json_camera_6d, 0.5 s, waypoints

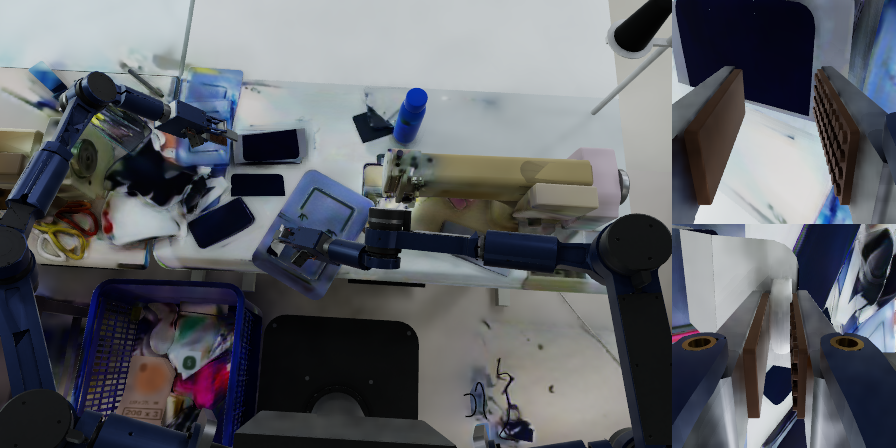R -124 30 1091, -63 -11 77, -64 -49 -60, 8. L -269 -212 1184, 57 15 81, -82 23 53, 29. Camera 1174, 0 -26 -97
{"right": {"position": [-0.124, 0.030, 1.091], "rotation": [-0.438, 0.867, -0.238, -0.639, -0.487, -0.596], "gripper": 0.008}, "left": {"position": [-0.269, -0.212, 1.184], "rotation": [0.111, 0.960, -0.256, -0.816, 0.235, 0.529], "gripper": 0.029}}

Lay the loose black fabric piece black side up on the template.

{"right": {"position": [-0.068, 0.080, 1.129], "rotation": [-0.470, 0.851, -0.234, -0.655, -0.514, -0.553], "gripper": 0.003}, "left": {"position": [-0.269, -0.212, 1.184], "rotation": [0.111, 0.961, -0.254, -0.817, 0.234, 0.528], "gripper": 0.030}}
